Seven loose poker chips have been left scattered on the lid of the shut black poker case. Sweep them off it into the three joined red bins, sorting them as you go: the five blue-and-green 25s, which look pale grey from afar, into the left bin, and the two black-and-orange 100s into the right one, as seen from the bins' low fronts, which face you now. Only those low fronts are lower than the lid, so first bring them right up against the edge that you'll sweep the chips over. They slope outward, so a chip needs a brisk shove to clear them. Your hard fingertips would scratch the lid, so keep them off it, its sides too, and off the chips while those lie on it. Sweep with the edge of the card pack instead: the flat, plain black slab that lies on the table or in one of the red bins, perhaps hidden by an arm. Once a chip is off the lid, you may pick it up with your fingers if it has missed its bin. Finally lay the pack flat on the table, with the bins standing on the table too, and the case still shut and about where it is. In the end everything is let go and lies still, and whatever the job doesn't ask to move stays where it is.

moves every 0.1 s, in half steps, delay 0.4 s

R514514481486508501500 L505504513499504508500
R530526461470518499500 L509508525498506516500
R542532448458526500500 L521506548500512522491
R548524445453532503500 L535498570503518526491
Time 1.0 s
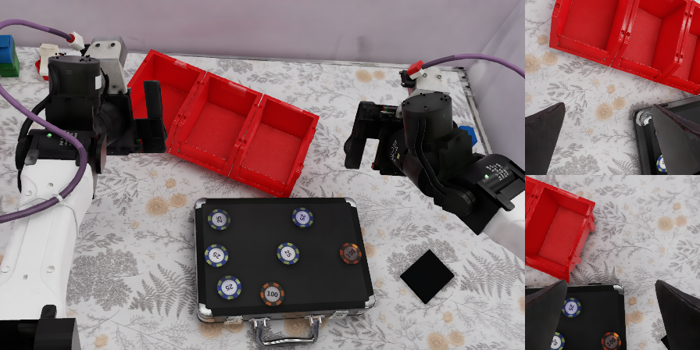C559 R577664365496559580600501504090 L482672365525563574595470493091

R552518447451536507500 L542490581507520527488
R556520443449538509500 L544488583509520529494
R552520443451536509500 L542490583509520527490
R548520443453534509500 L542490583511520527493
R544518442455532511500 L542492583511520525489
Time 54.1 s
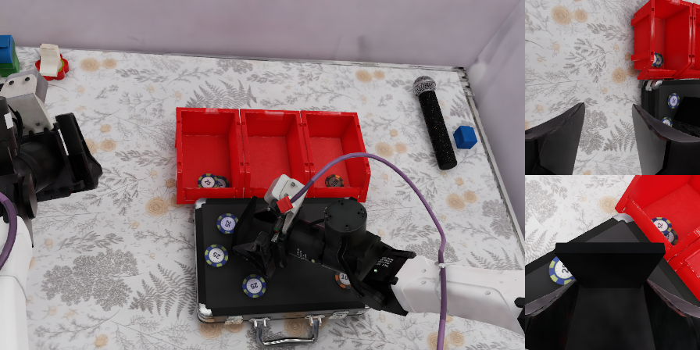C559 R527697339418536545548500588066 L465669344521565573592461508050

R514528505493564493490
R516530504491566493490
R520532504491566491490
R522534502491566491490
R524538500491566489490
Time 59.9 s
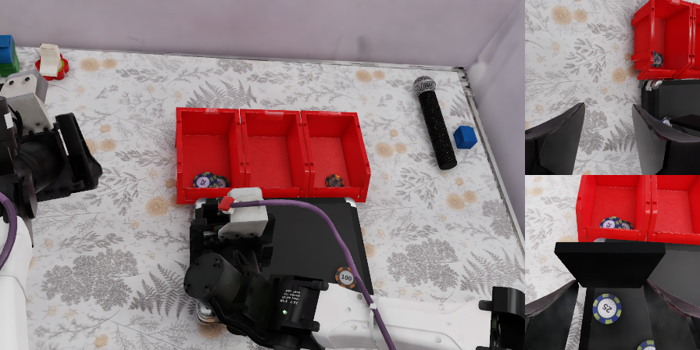C559 R518686334486537592599498516066 L465669344521565573592461508050

R507520471506512503490
R509526491506510501490
R512524505506510501490
R505520511508506501490
R497524510508502501490
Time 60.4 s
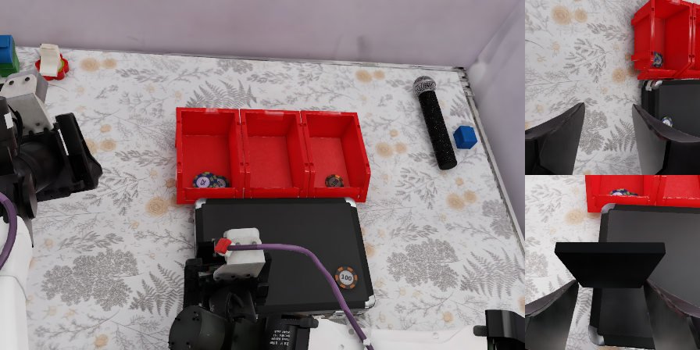C559 R517692318486539591599500515067 L465669344521565573592461508050

R496524536508500499490
R496522562506500497490
R497520586505500494490
R497520604503500492490
R501520591501498490490
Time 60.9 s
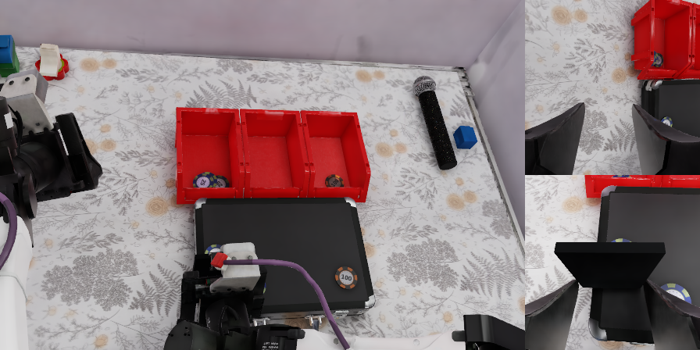C559 R516696318486538591599502515066 L465669344521565573592461508050

R499522588497496488490
R495524586495494487490
R495526592495494487490
R506526601493500485490
R516528602492504483490
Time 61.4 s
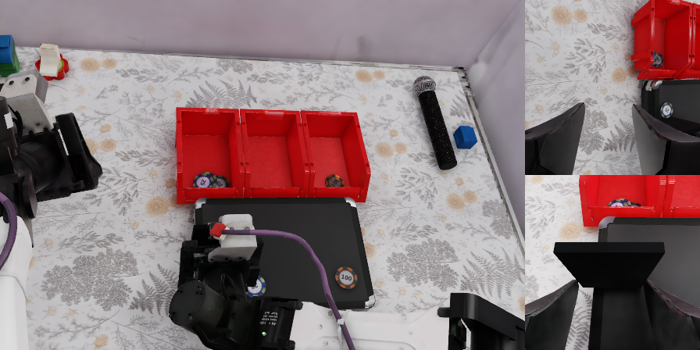C559 R515697332487534593599502514067 L465669344521565573592461508050

R522530601490506481490
R524530575490504481490
R510482541495498489490
R493434509500492498490
R497424472502482500490
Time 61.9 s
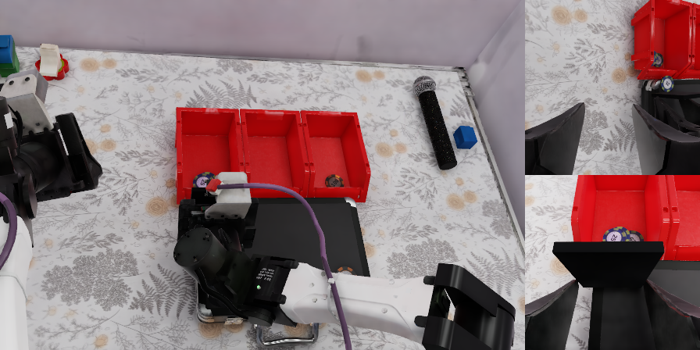C559 R514697350489535593599501511067 L465669344521565573592461508050

R507414448506476505490
R519406428507472509490
R523414418507470511490
R520428420507470513490
R526448424507470511490
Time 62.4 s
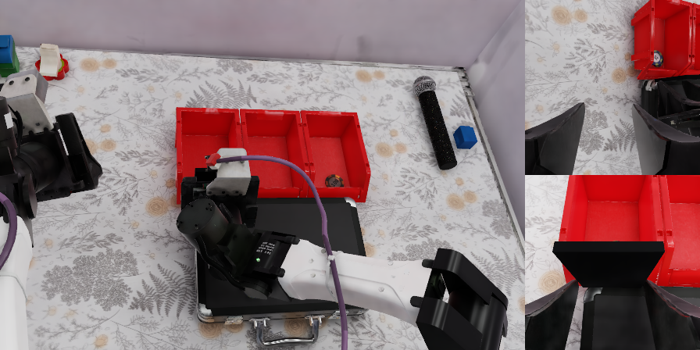C559 R517696352489539591599496514067 L465669344521565573592461508050

R520462442505476509490
R517464451505480509490
R510460459507482511490
R512460461505484511490
R509460467505486511490
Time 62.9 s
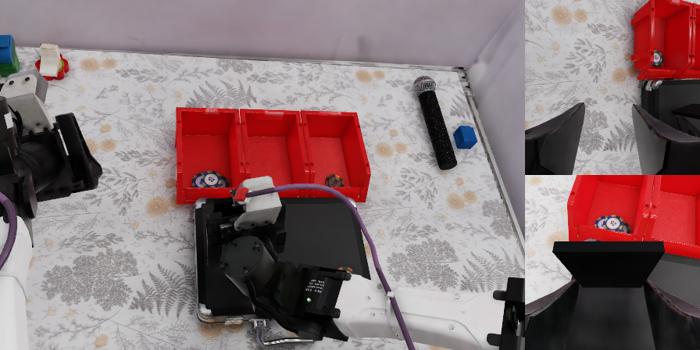C559 R525690336474539588595496530067 L465669344521565573592461508050

R505458474505490513490
R504462480505492511490
R504466482505492509490
R502468482505492509490
R502468484505492509490
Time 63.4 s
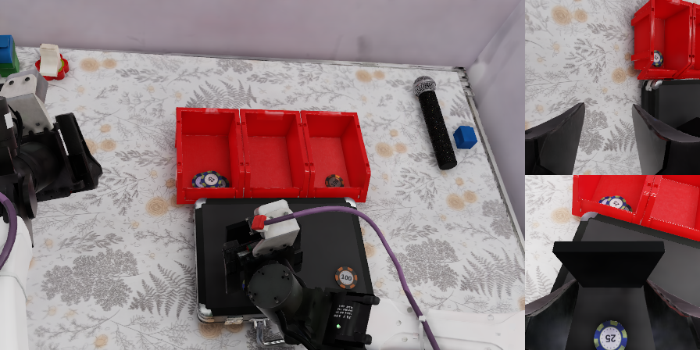C559 R528690329467539586592496538067 L465669344521565573592461508050

R502466484505492511490
R499464488505494511490
R497464492505494511490
R494464497505496511490
R494468499505496511490
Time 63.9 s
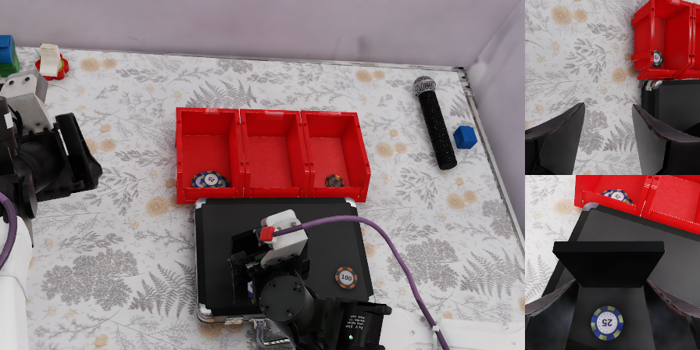C559 R531690325464540584591495541067 L465669344521565573592461508050

R494468499505498509490
R494468499505498509490
R494470499505498509490
R494476499503498506490
R496490500
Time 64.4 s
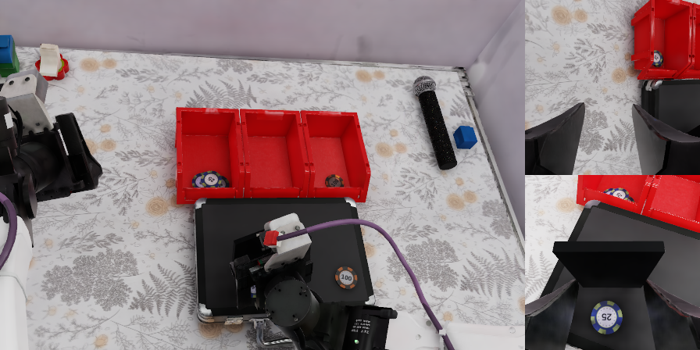C559 R531690324463539584591496542067 L465669344521565573592461508050

R500502500
R500506500
R500506500
R500506500
R500506500
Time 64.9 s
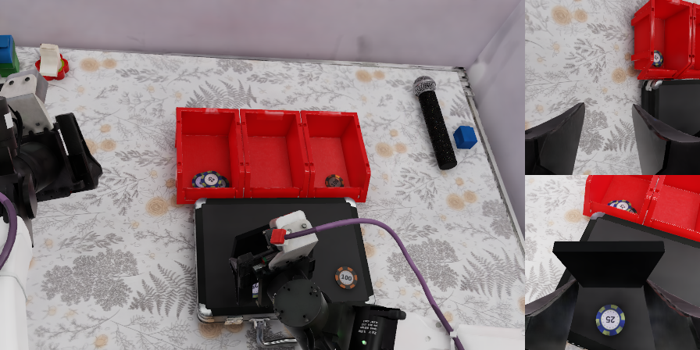C559 R530685324461536585590499543067 L465669344521565573592461508050

R500506500
R502506500
R502506500
R502506500
R502506500
R502504500
R502506500
R502504500
R502504500
R502504500
R500504500
R502504500
R513504475500492500490
R523504450500484500490
R532494425501476506490
R527462414504472519490
R510446439506478523490
R504476458506484519490
R503514474503490510490
R504542482502494504490
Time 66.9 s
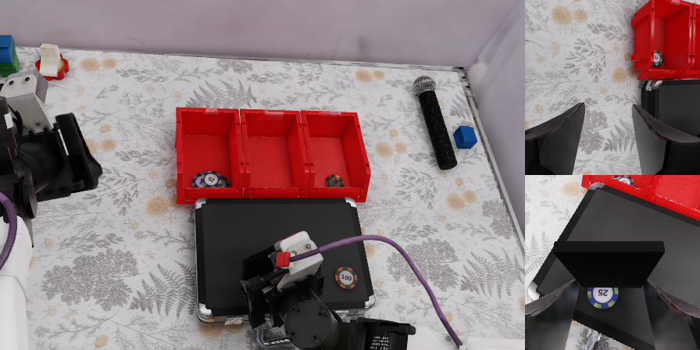C559 R536690314454539580586496551067 L465669344521565573592461508050

R497540490502496504490
R483524494501494508490
R477516494503492510490
R468516515501492508490
R462520536502496502490
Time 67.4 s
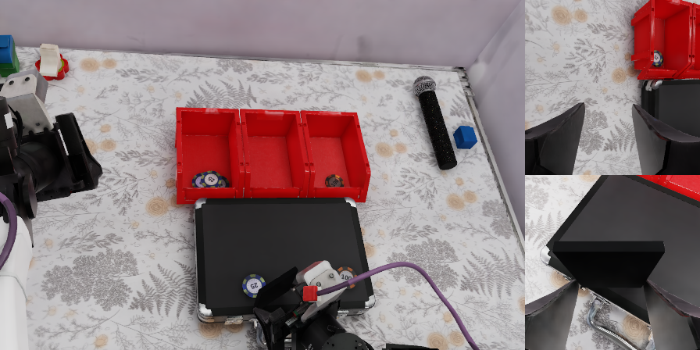C559 R540694308448537577582498557067 L465669344521565573592461508050

R463524565500506498490
R469526583499516490490
R482530573497516488490
R479532568495524485490
R475532568493532485490
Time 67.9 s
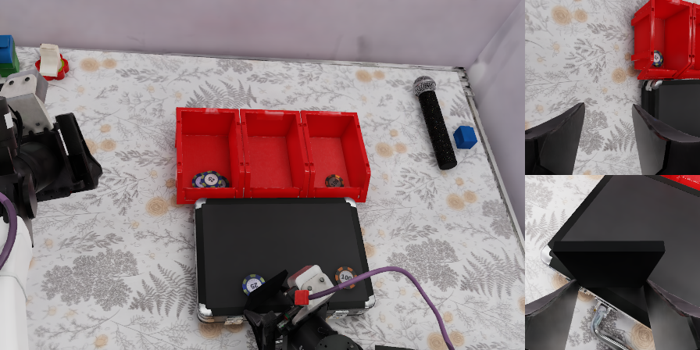C559 R535697312446534577582501558067 L465669344521565573592461508050

R480532556493530485490
R484532563493534485490
R489530567493536487490
R489530567493534487490
R486528573493528487490
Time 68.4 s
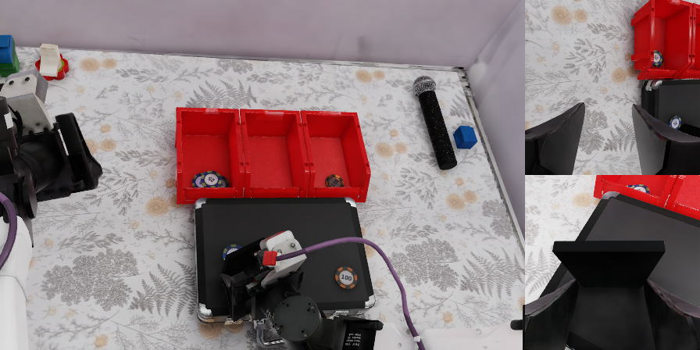C559 R525697325456533583588500547067 L465669344521565573592461508050

R488528575493522487490
R484526577493518489490
R497528588493518487490
R511530592491516485490
R518530596490514483490
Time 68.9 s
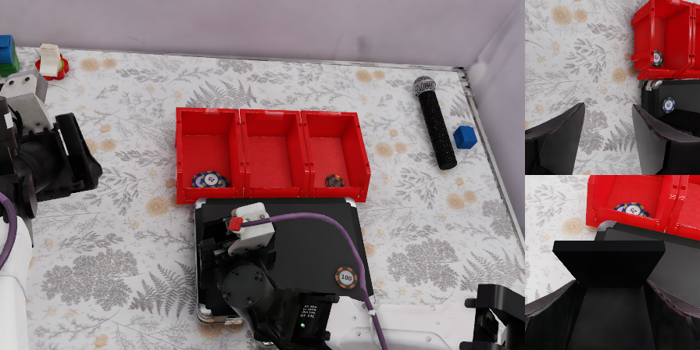C559 R518697336469534589594500533067 L465669344521565573592461508050

R522532575490512483490
R516482540495508489490
R508432505500504498490
R527426477502506500490
R552422463504510504490
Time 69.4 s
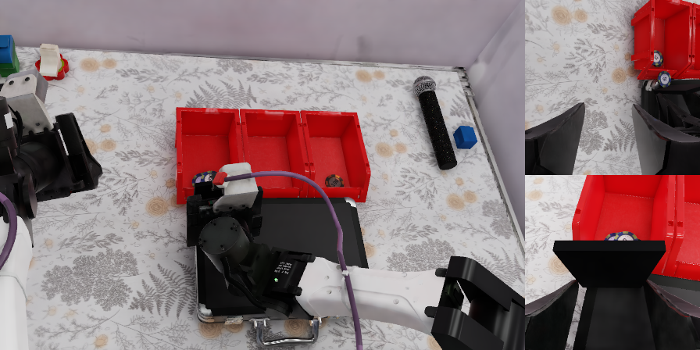C559 R515697353478536591597500523066 L465669344521565573592461508050

R567418453505514509490
R578434446505516509490
R582450448505518509490
R588470449503518506490
R568476463504516504490
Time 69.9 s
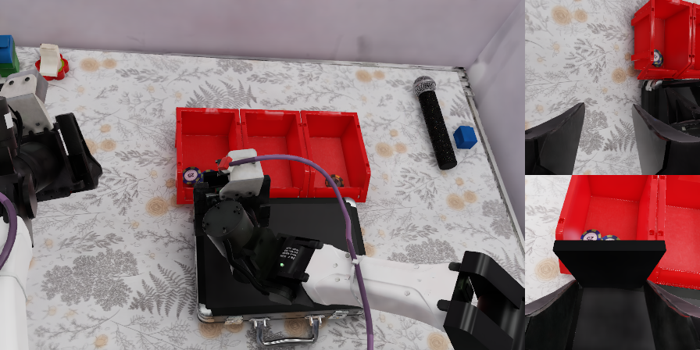C559 R522693350482539590598496521066 L465669344521565573592461508050

R566474465505516507490
R568472463505518507490
R583476452506518505490
R570472463506518505490
R572472465506518505490
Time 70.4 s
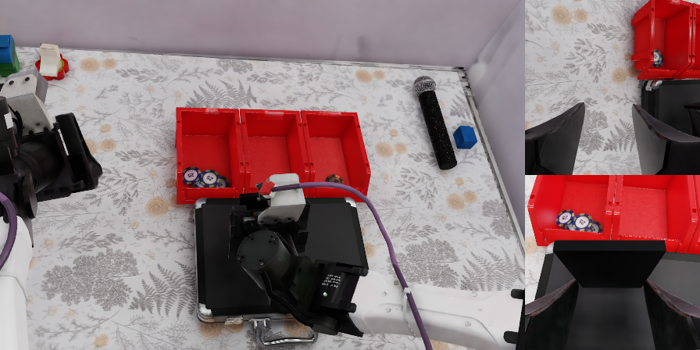C559 R534690340486539591599496516066 L465669344521565573592461508050

R576478464506518505490
R589488455504520500490
R578484462506518501490
R576482462506518503490
R580484464506518501490
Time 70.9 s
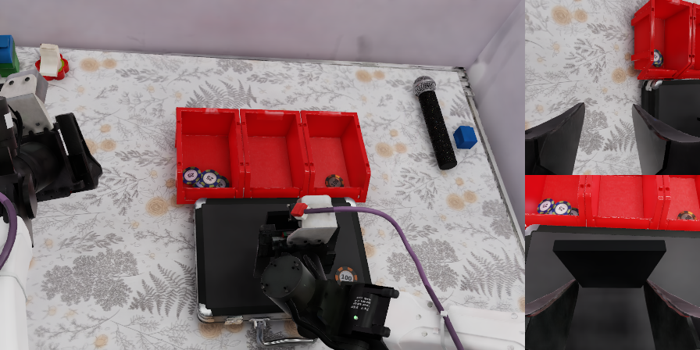C559 R546689332491540591599496511066 L465669344521565573592461508050

R582488462506518501490
R576484468508518499490
R563486476508516499490
R552486479508512499490
R546484481508510501490
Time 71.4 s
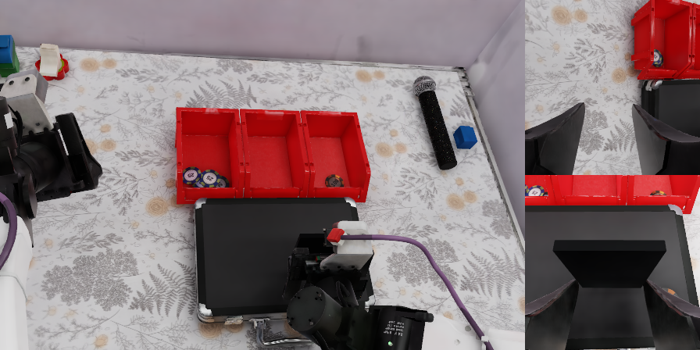C559 R558689323496540591600497506066 L465669344521565573592461508050

R542480482508508501490
R536478486510508501490
R535478490510508501490
R533482491510508499490
R533482491510506499490
